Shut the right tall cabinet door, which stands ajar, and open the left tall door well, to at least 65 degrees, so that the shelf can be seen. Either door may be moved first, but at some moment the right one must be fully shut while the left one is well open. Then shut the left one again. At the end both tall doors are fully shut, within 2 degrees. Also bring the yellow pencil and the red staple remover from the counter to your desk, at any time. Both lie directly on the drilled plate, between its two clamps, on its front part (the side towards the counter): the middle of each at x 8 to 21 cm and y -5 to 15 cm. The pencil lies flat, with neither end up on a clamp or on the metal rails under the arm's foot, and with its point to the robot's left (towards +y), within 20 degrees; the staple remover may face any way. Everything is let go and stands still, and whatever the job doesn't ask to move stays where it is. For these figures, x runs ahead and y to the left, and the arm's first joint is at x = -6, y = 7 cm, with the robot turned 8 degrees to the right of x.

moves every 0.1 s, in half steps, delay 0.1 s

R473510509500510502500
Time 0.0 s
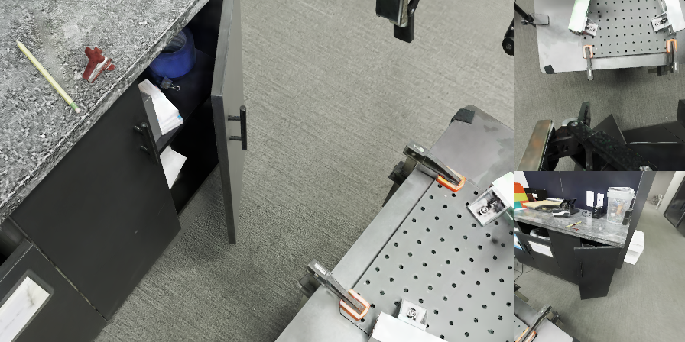C564 R546639362518596479433496426089e609546288

R447522519499520502500
R422530527499528504500
R406536535497532505495
R398536537497534505495
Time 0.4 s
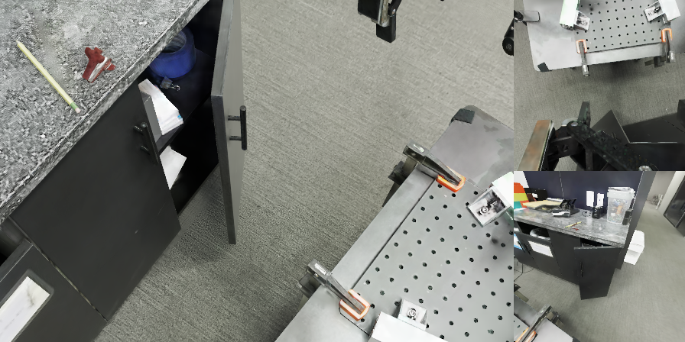C564 R542641363515596478428495430089e607546290

R396536540497536503500
R396534540497536503500
R396532540497536503500
R396532540497536505500
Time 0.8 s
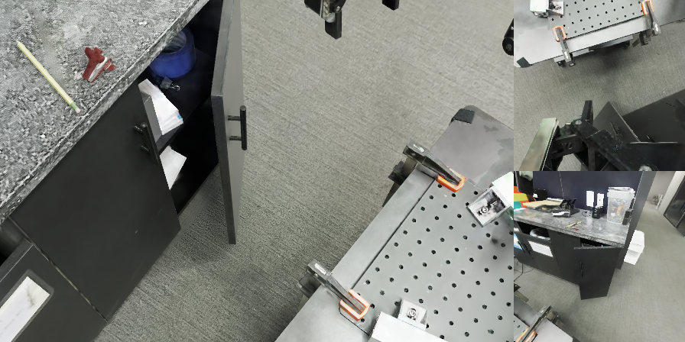C564 R527648368507596474417492445084e598547299

R396532540497536505495
R398532539497536505495
R398532539497536505500
R398532539497536505500
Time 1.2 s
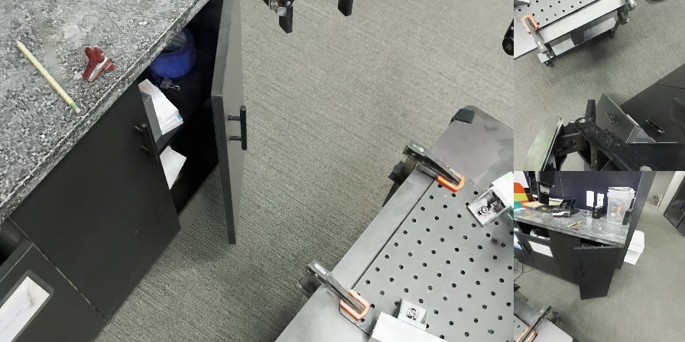C564 R514653373500596473409489460079e590550306

R396532540497536503500
R396532540497536503500
R396534540497536505496
R396534540497536505500
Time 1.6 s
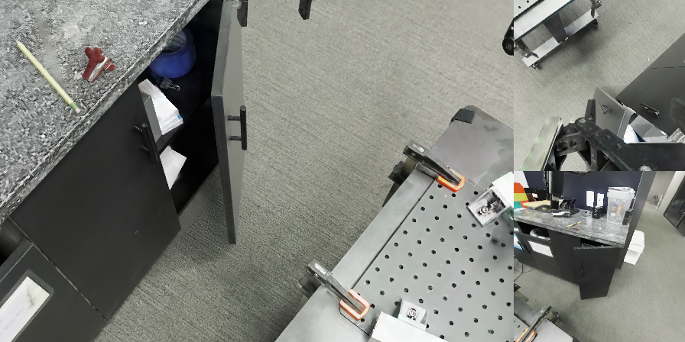C564 R501658378493596472404486476079e582555312

R396534538497536505500
R396534538497536505500
R396534538497536505500
R396536540497536505500
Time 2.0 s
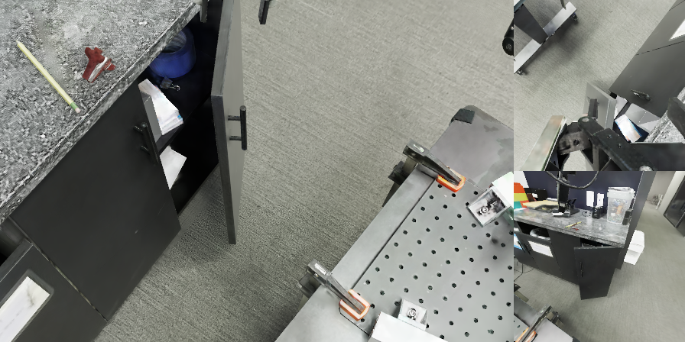C564 R489663382487596473402484491075e576559317

R396536540495536505495
R396536540495536505495
R396536540495536505495
R396538540497534505500
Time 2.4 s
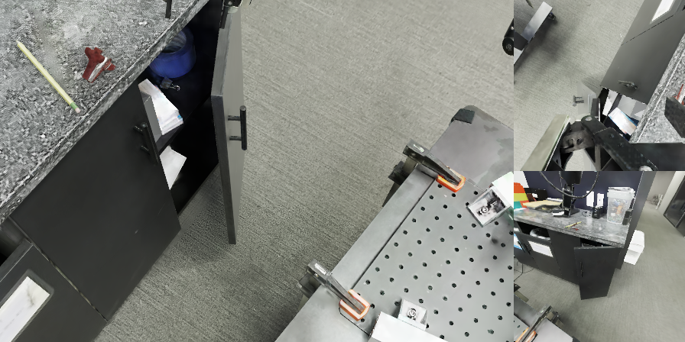C564 R474669388479595476402481510070e568567323

R394540538497534505500
R394542538497534505500
R396544538496532507495
R398548539496532507495
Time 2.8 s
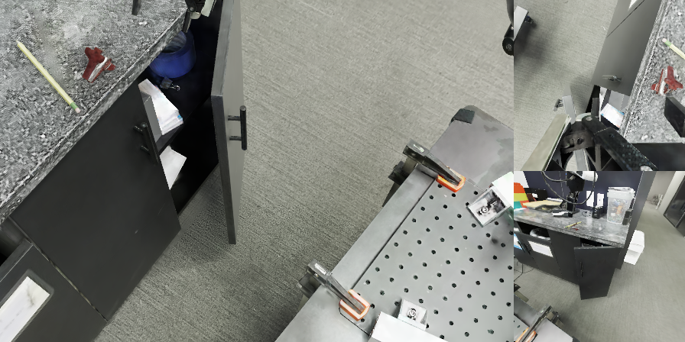C564 R461674392474594479405479525069e561575327

R404546538497530505500
R425536531497522505500
R432530527497520505500
R440526525497518505500
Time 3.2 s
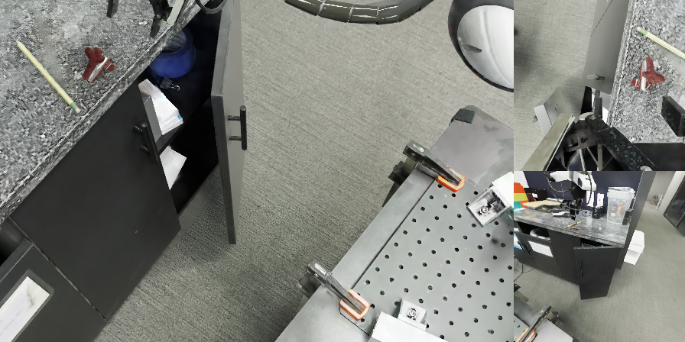C564 R450681396469593482410478537065e555584330

R446522524497516503500
R451520520499514502500
R456518515499512502500
R462516513499510502500
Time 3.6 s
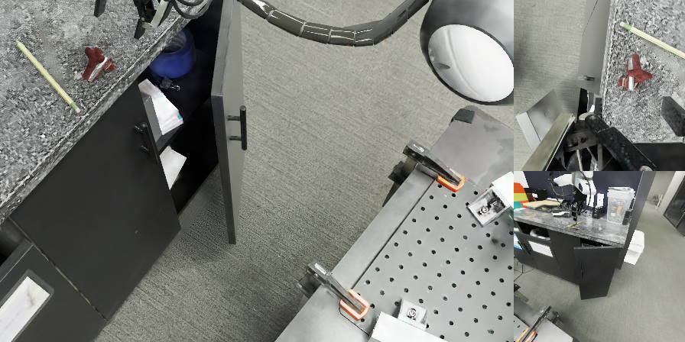C564 R445684399467593483412477542065e552590332

R466514512499510502500
R470512512499510502500
R470512512499510502500
R472512511499510502500
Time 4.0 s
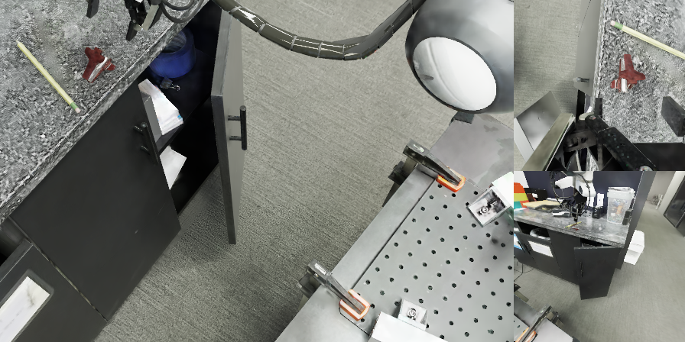C564 R442686400466593484414477545065e550594333

R475508508499508502500
R481506507499506502500
R485504506
R487502505
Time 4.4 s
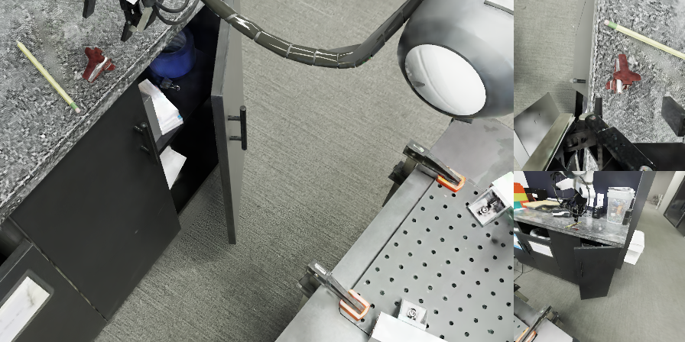C564 R440687400466593484415476546065e549597333

R489500505
R490500502
R492502502
R496502501
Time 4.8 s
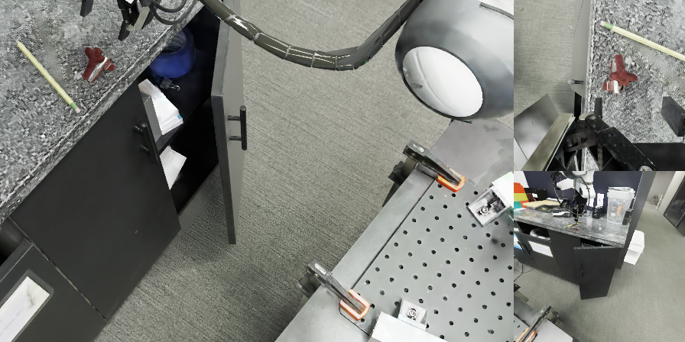C564 R439687401465592484415476547065e549597333

hold
hold
hold
hold
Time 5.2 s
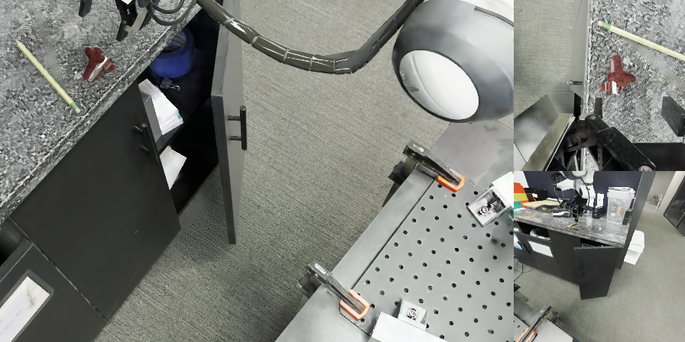C564 R438687401464592484416476548065e548598333

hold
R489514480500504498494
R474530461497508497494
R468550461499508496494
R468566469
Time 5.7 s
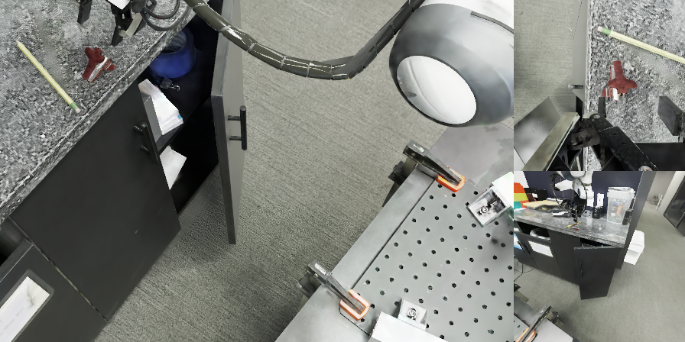C564 R436689398465592484417477550059e547599333

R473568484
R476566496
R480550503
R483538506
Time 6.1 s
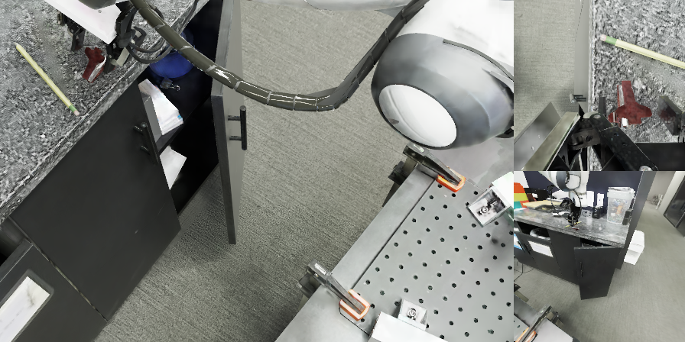C564 R432699393466593484417479551058e544604331

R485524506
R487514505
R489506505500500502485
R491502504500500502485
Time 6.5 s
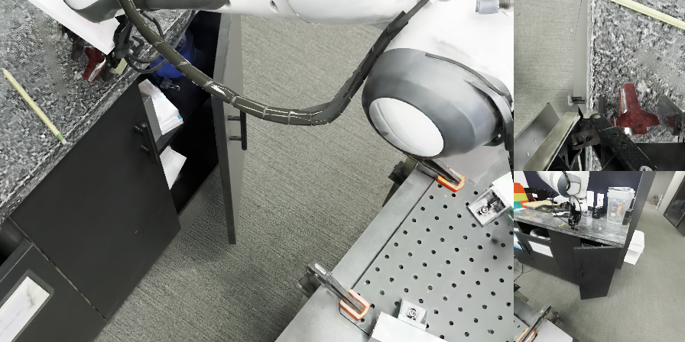C564 R431703394466593485417478551057e543609332

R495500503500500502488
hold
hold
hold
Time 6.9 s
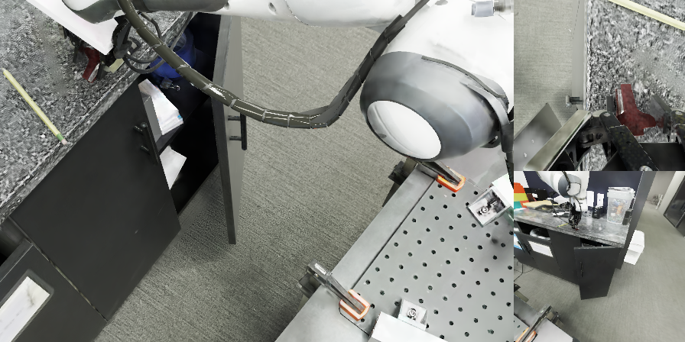C564 R430704394466593485417478551043e543610332

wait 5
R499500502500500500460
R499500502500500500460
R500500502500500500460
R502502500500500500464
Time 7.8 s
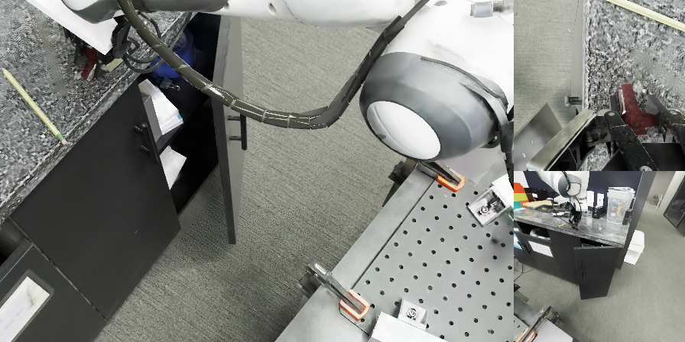C564 R430704394466593485417478551036e543610332

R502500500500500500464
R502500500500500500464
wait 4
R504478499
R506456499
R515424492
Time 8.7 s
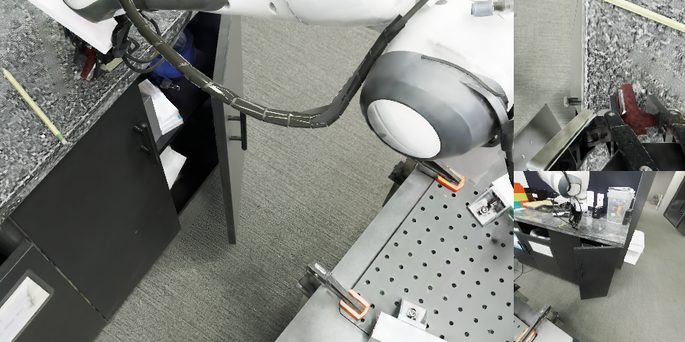C564 R430703394465592485418477552036e543610332

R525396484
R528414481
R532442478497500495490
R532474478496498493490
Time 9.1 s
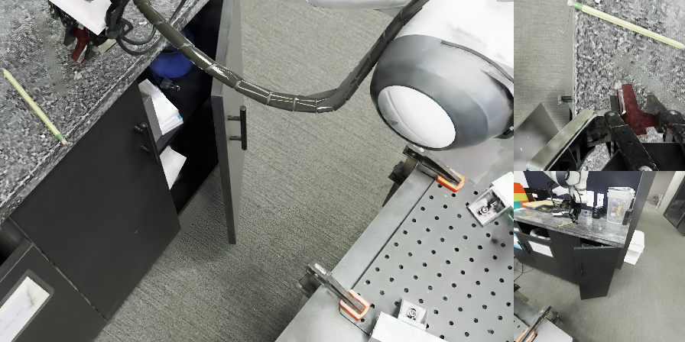C564 R429692395462592487418474551036e544604331

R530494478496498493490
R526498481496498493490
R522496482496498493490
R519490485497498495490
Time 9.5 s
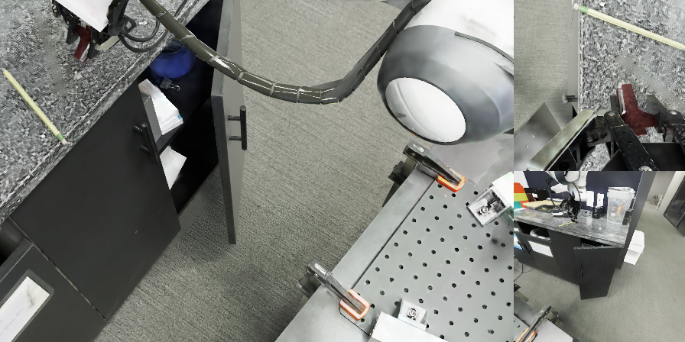C564 R431691394464592486418476552036e545601331

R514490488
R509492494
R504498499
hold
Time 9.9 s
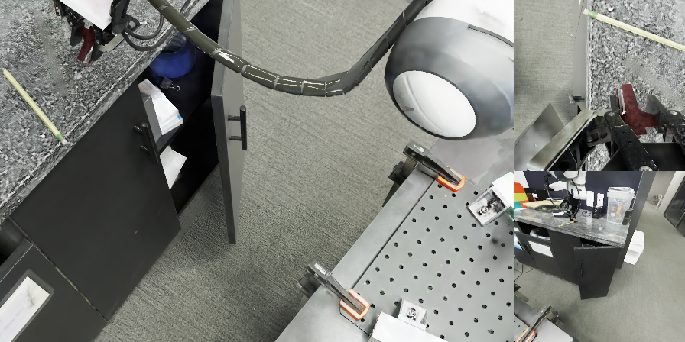C564 R433689392465592484417478551036e546598330

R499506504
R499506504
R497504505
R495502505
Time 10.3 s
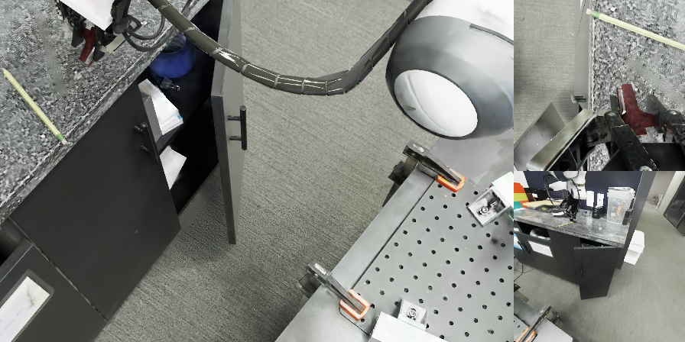C564 R433690392466593484417478551036e546598330

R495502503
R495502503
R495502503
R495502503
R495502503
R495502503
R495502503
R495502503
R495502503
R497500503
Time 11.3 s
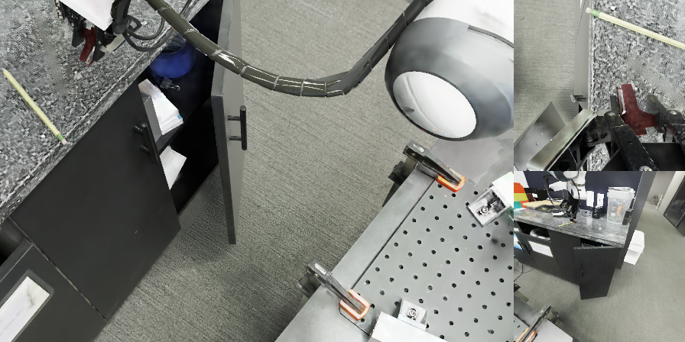C564 R433690392466593484417478551036e546598330

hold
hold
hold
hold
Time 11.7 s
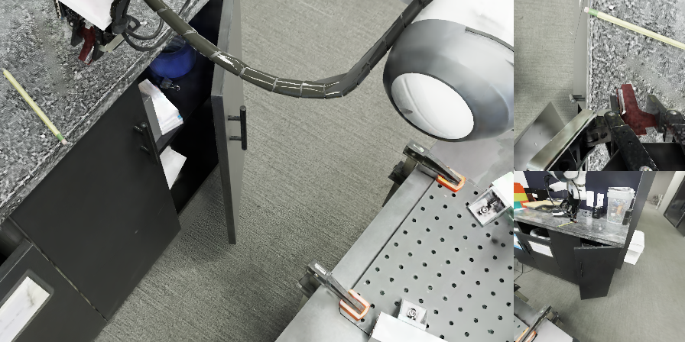C564 R433690393466593485417478551036e546598330

hold
R527500483500490500490
R552502469500478500490
R577502454500468500490
R597496443498464500490
R606488435499462502490
R608482428497460505490
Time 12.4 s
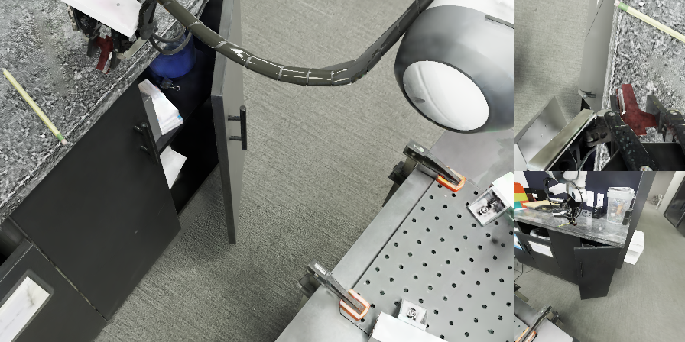C564 R440693390470593481411479539036e548594329

R610482421497460505490
R612482419497458505490
R612484419499458504490
R610486420499458504490
